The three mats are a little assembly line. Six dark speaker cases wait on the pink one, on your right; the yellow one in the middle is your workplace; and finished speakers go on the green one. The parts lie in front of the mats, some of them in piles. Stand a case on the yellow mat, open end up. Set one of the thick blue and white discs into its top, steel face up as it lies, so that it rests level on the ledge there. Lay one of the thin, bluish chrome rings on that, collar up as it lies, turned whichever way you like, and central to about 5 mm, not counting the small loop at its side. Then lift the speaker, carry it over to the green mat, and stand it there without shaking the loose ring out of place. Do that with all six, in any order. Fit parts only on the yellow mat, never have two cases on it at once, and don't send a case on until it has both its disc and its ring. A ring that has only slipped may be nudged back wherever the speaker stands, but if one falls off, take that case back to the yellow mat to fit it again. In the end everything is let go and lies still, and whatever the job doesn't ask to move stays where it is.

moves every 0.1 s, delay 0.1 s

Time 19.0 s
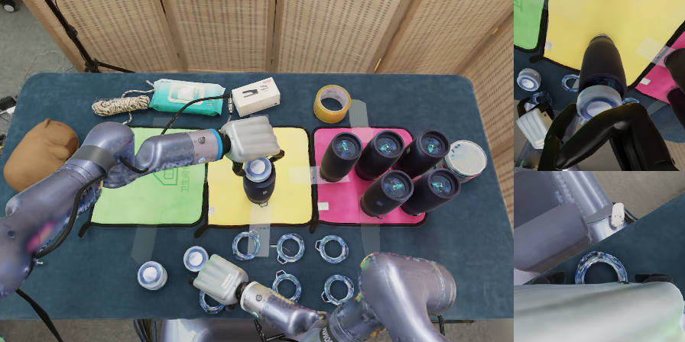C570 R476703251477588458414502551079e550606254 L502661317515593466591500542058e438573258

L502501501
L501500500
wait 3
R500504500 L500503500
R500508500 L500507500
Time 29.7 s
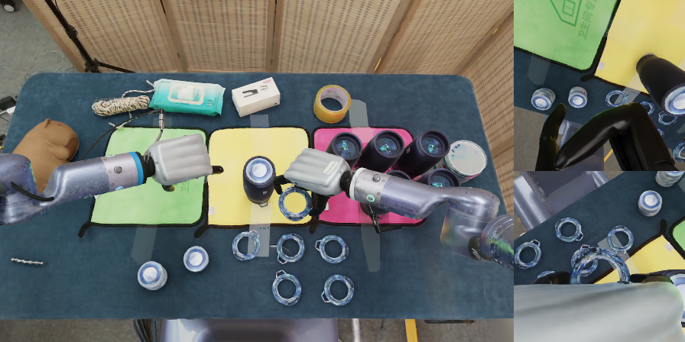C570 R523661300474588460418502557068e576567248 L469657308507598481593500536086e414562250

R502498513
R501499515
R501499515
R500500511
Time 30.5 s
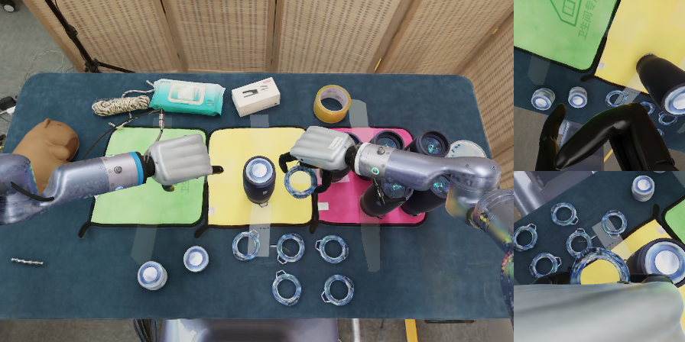C570 R525661309474588460418502557068e573572251 L469657308507598481593500536086e414562250

R499500506
R499500506
R499500504
hold
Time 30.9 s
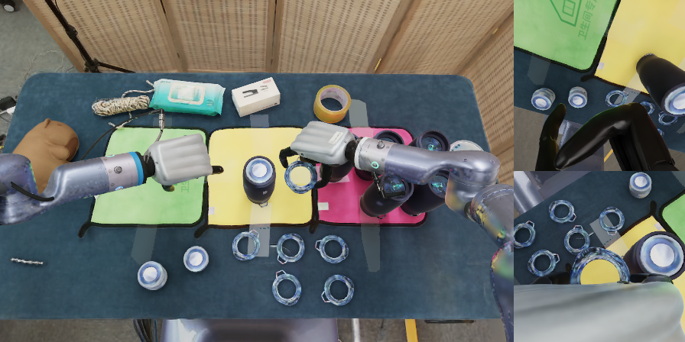C570 R526661312474588461418502557068e572574252 L469657308507598481593500536087e414562250

hold
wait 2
R492500501
R486500503
R474501506
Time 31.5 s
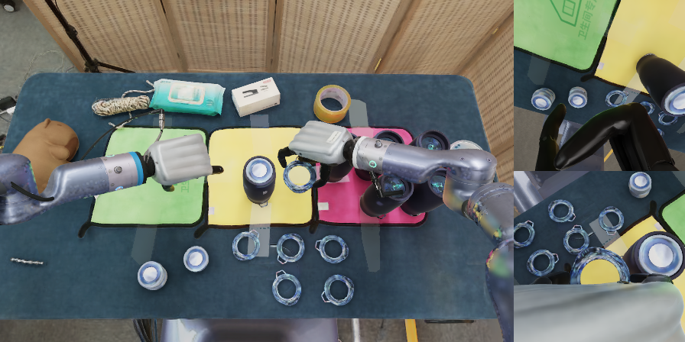C570 R524661312475588460418502557068e571574252 L469657308507598481593500536087e414562250

R466502509500500499500
R473501506
R474500507
R470502509500501499500
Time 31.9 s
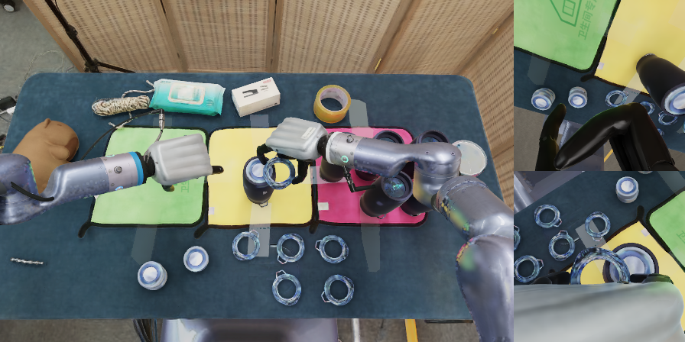C570 R513662315475588460418503557068e564575254 L469657308507598481593500536087e414562250

R476501505
R484500503
R488500505
R490505503
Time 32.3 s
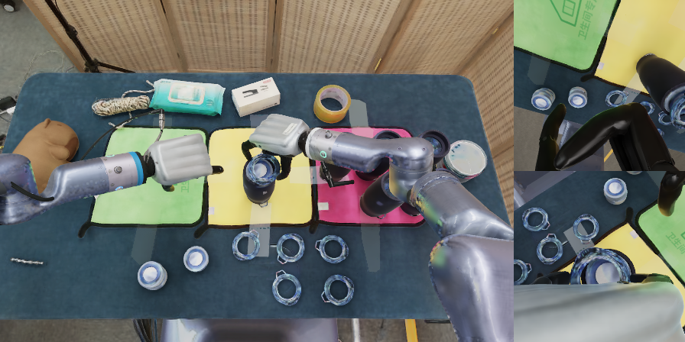C570 R504662317476588460418504557068e559577255 L469657308507598481593500536087e414562250

R496510501
R500510500
R499506500
R499502501500500500523
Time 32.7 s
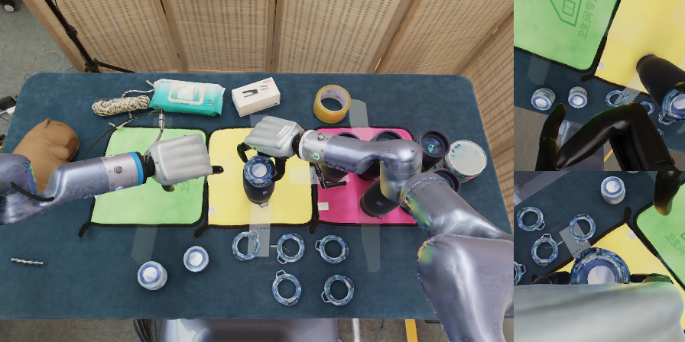C570 R503666317476588460418504557068e558579256 L469657308507598481593500536087e414562250

R500501501500500500523
R501500500500500500510
R500500500500500500505
R500494500
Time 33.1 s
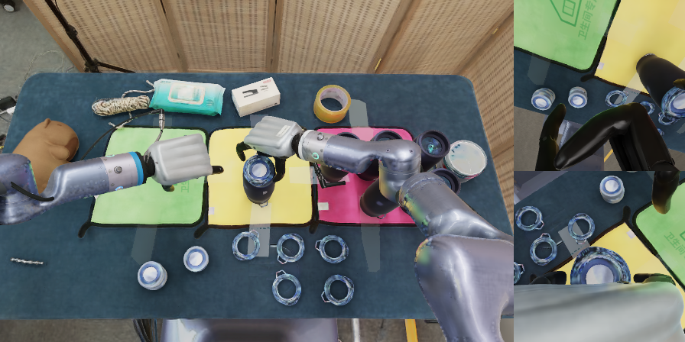C570 R503666317476588460418504557077e558579256 L469657308507598481593500536087e414562250

R500487500
R507486503502502499500
R514488505503504498500
R525493508503506498500 L507501502
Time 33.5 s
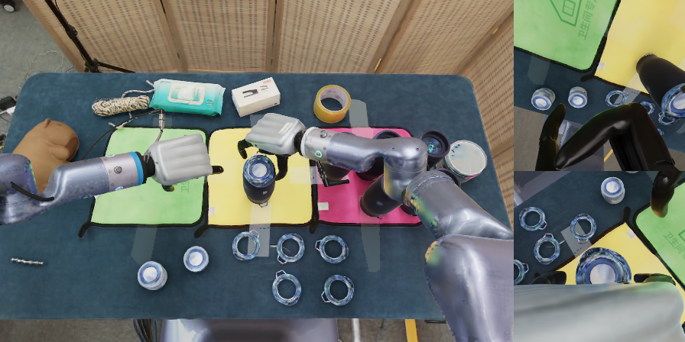C570 R506662318477590462419504559077e560575255 L469657308507598481593500536087e414563250

R532495511503507498500 L513502503
R525499508502506499500 L513501502501501499500
R525499508502505499506 L519501504
R529500509503506499506 L526502507502501500500
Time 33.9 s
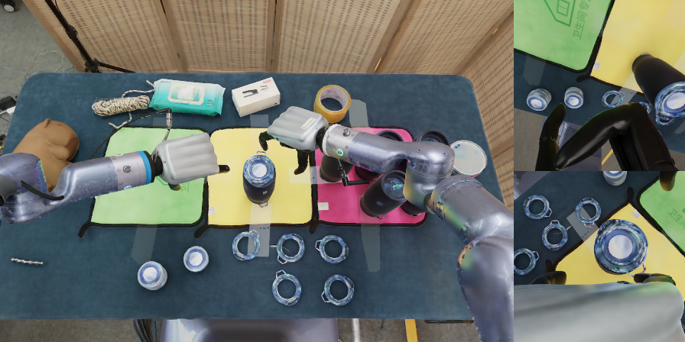C570 R516661321477591467424504565078e564572253 L472658310507598481593500536087e416563251

R533500510503507498500 L530501506
R531501509502507499506 L532502506501501501500
R531500510503506498506 L535503508502501501500
R533501510503507498505 L539503508
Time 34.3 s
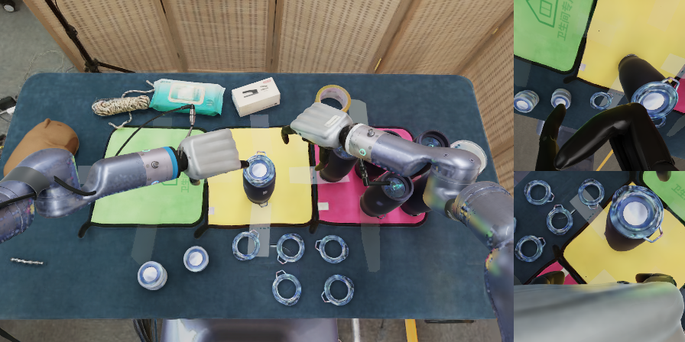C570 R529662324477593473429503571082e570572252 L483659313506598484593500536087e421565254

R520500506502504499500 L525502504
R521501506502505499506 L522502504501501500500
R525500508503505499506 L523502506502501501500
R529501508502506499500 L526501505
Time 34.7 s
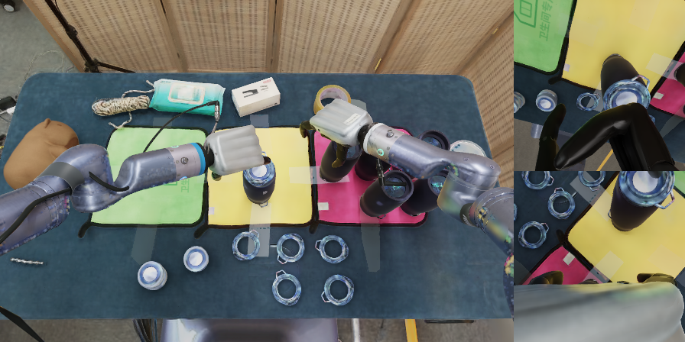C570 R539662327478595478434502575085e574572250 L494660315505599485594500535087e427568256

R519500506502504499500 L517501503
R514500505502503499500 L511501502
R514500505502503500500 L508501501
R514500504501503500500 L508500501501501500500
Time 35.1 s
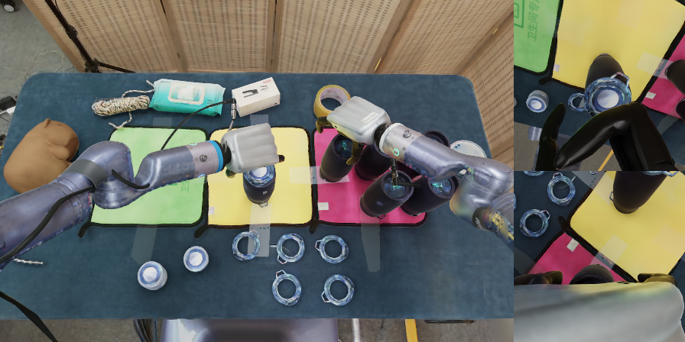C570 R547663329478596482438501579086e577573249 L500660317505599486594500534087e432569257

R511499504501503500500 L507500501
R508499503 L507500501
R507500502501502499500 L506500500
R506500502 L503500500
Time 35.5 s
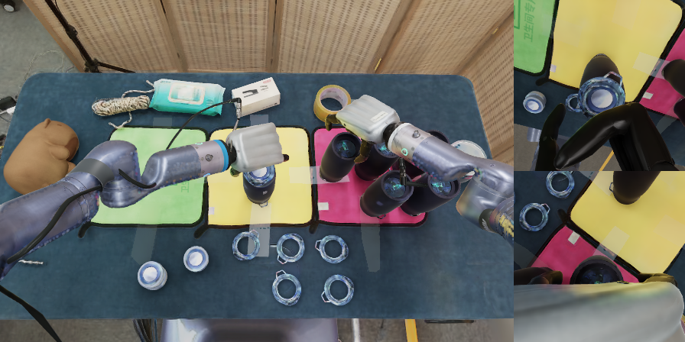C570 R551663330478596484441500581086e578574249 L502660317504599487594500533087e433570258

R506499502 L502500500
R508499503501501500500 L502500500
R507501502 L502500499
R503501501 L502500499
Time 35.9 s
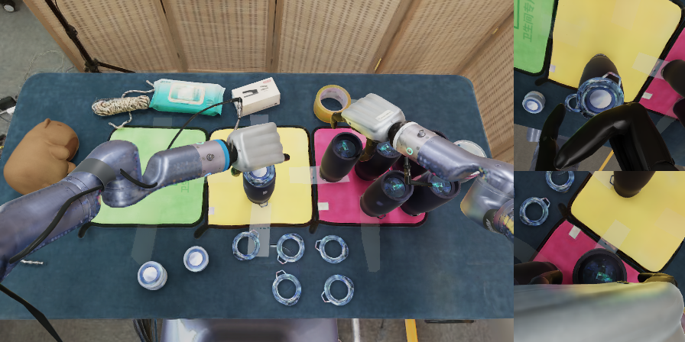C570 R554662331479597485442500581086e579574249 L502660317504599487594500534087e434570258

hold
hold
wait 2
L500506500
L500513500
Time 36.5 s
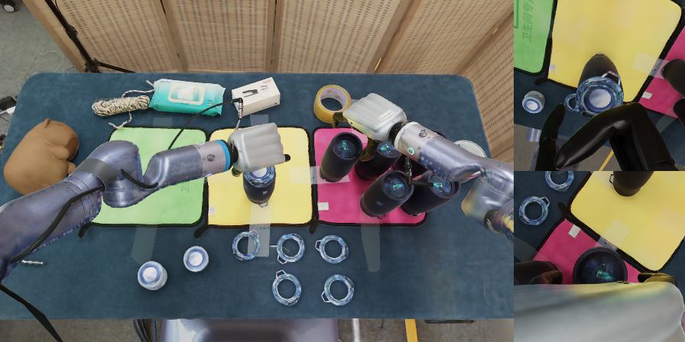C570 R554663332478596485442500582086e579574249 L503661317504599487594500533087e434571258

L499520499
L499522499
L499518500
L499513500
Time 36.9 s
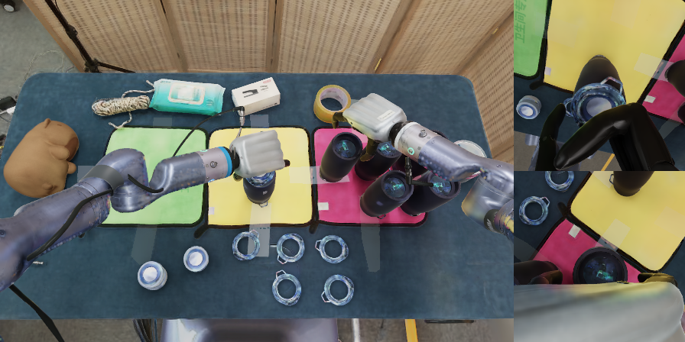C570 R554663332478596485442500582086e579574249 L503668317504599487594500533087e434576259

R500507500500501500500 L499507501500500500492
R500513499 L500505500500500500492
R500517499 L499503501500500500476
R500518500 L498502500500499500479
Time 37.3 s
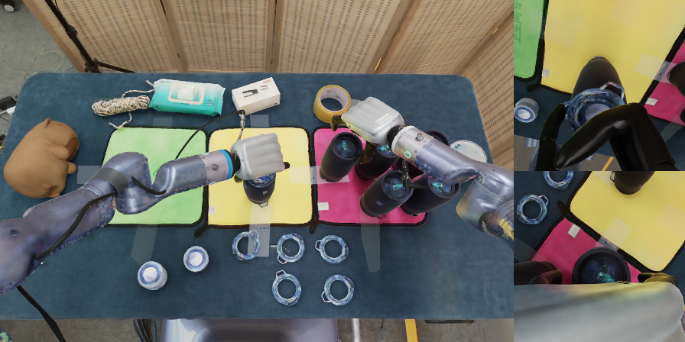C570 R554666331479597485442500582086e580577249 L503670317505599487595500533080e434579259

R500514500 L498501501500499500486
R499511500 L498501500500499500486
R500505502500501500492 L498494501500499500486
R499503501500500500492 L498488501500498500490
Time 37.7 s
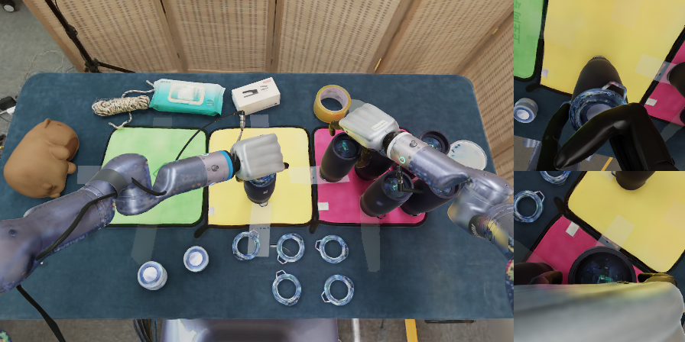C570 R554672331479597485443500582086e580581250 L503671317505599487594500534074e433578259

R500501501500500500478 L488487506501494500490
R500501500500500500480 L480487510500491499490
R501500500500500500485 L470492512499489500490
R500500500500500500485 L466495514501488500490
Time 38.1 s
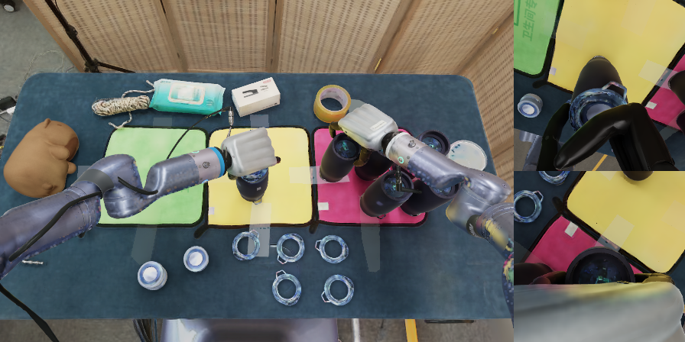C570 R554672331479597485443500582075e580582250 L497667319505599487591501541074e429576258

R500501500500500500485 L471496512500489499490
R500496500 L470497511499488498490
R500492500 L468496513501488499490
R500489501 L467496513499487498490
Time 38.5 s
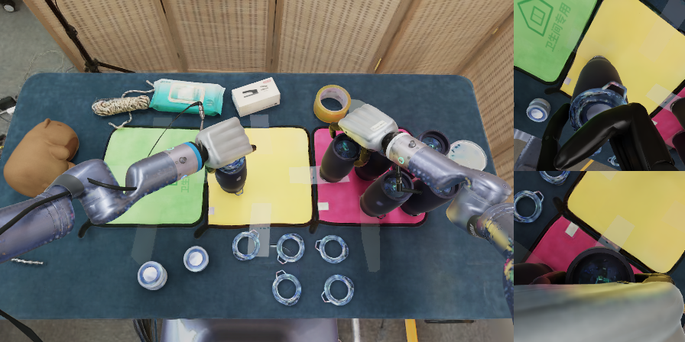C570 R554672330479596484443501582075e580581250 L482667324507599490582500557074e420576256

R494488501 L467497512499487499490
R488489499 L467497514501488500490
R484490499 L467497513500488499490
R478490498 L467496514501488499490
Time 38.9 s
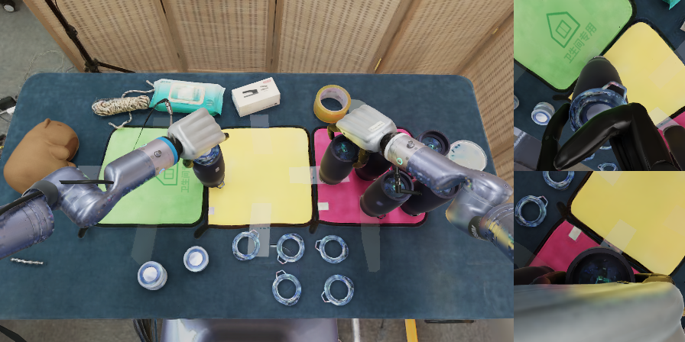C570 R552670329480597484442502582075e579578249 L470667328509599489572501569074e416574255

R473492496 L465497515501488500490
R469493495 L466497514501488500490
R468494495 L467496515501488500490
R466495494 L467495516501488500490
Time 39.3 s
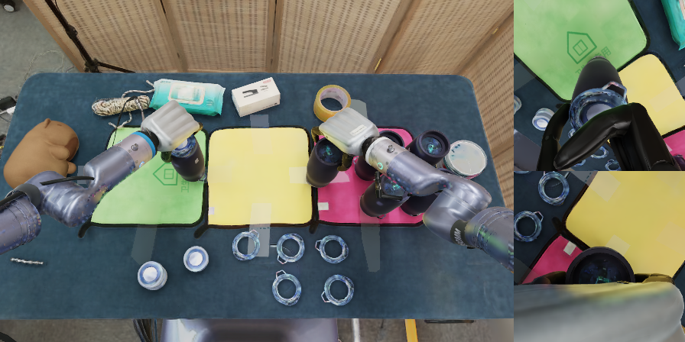C570 R542669327481597484442501581075e578574249 L456668333511599490559501580074e416572254

R465495493500502503490 L467496516502489500490
R464495493500502503490 L466496516502488500490
R464495492 L465497516501488500490
R464496492 L466498515501488500490
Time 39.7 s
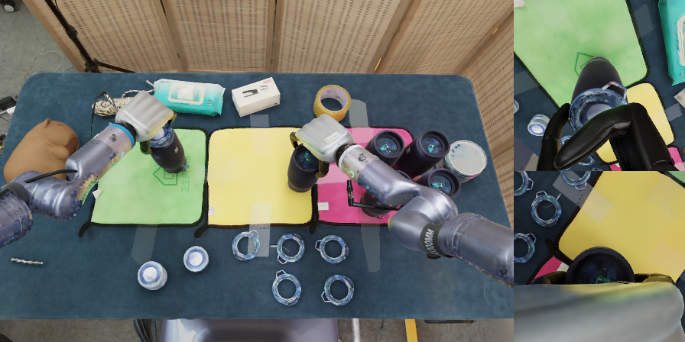C570 R529669323480597484443501582075e573572250 L443667338513599493545501589074e416572254

R466496494 L466498514501488500490
R466496494 L465498514501488501490
R467496494 L467497515501489501490
R471496494 L467498514501489501490
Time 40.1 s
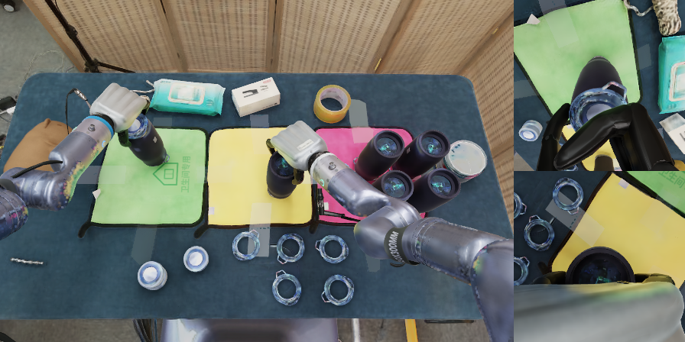C570 R516669319479597484443501582075e563570253 L429667344513599495529501596074e417573255

R475497496 L467498513501489500490
R480497498 L470498512500490500490
R486496499 L480498509500493500490
R491496500 L484499507501494500490
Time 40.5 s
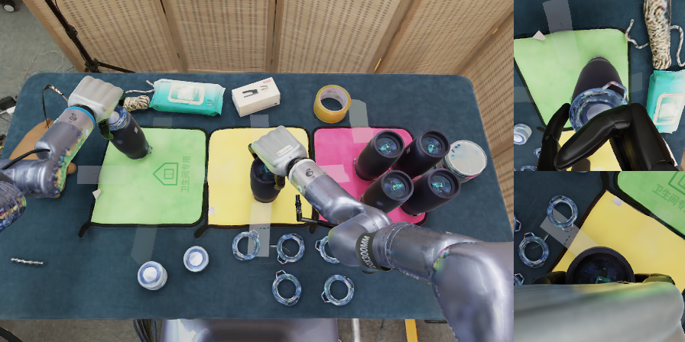C570 R507669316479596484443501582075e555569253 L417667348514599497515501599074e418576256

R493496501 L485499507501495500490
R493497501 L485497507501495501490
R494497501 L487497506501495501490
R495496502 L491498505500497500490
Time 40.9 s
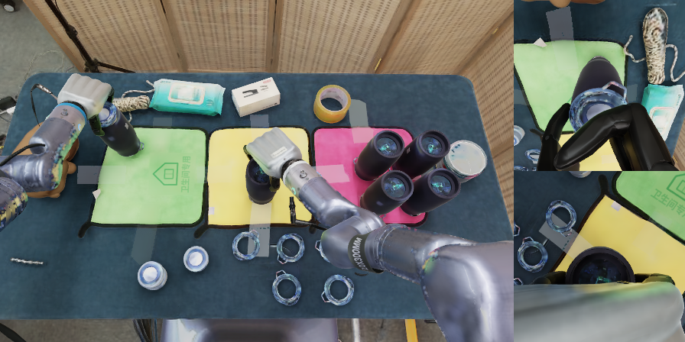C570 R505669316479596484443501582075e553568253 L411667350514599499507500600074e420578256

R496496502 L494498505
R497496502 L493498504501498500490
R498497503 L492498503501497500490
R498497503 L493497504
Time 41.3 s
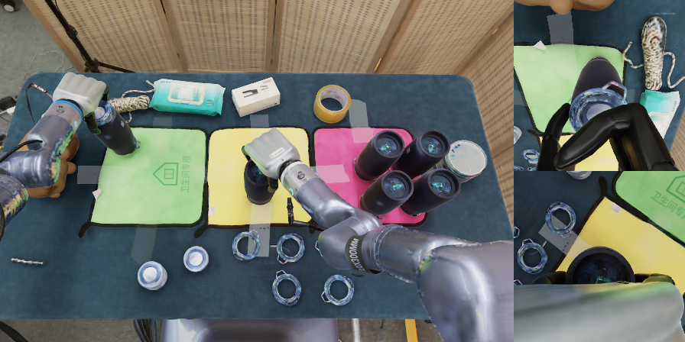C570 R504669315479596484443501582075e552568253 L408668351514599499503501600074e420579257

R498496503 L493496505501498501490
R499496503 L495498503
R499497502 L498498502
R499498502 L500497502
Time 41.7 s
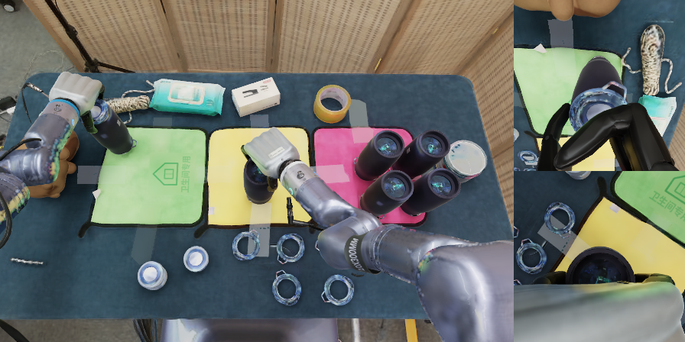C570 R504669316479596485443501582075e552568253 L406668352514599499501501600074e421580257

L499497503
L499497502
L499497502
L499497501
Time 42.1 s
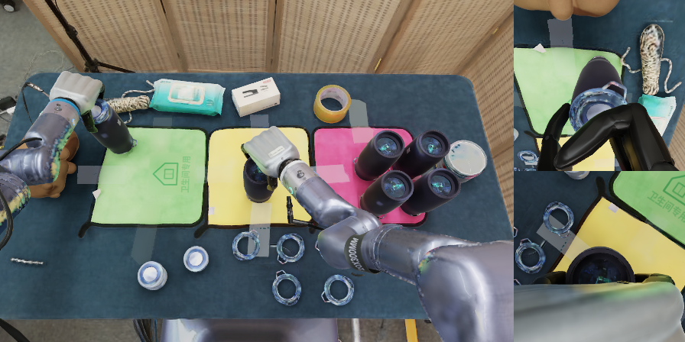C570 R503668316478596485443500582075e552568253 L406668352514599499501501600074e421580257

L499497501
L499498501
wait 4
R500504501 L500505501
R499508501 L500509502
